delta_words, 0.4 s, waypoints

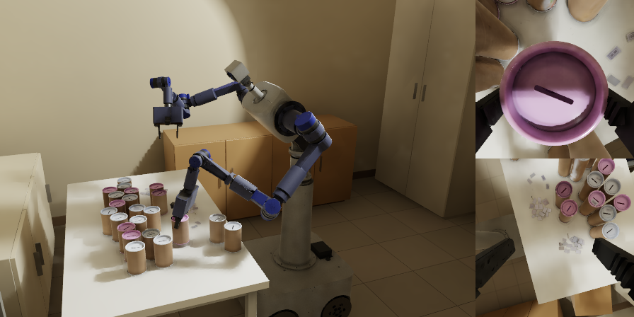R -355 626 2054, 3 91 -42, -100 -1 -8, 81. L -240 843 1548, -27 96 7, 25 0 97, 71. Base. Camera 949, 0 34 94, 100 0 0

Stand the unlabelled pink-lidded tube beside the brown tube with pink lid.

R right 0 tipaway 0 open 1 L left 18 up 57 away 33 cw 11 tipleft 1 close 13 B500500499
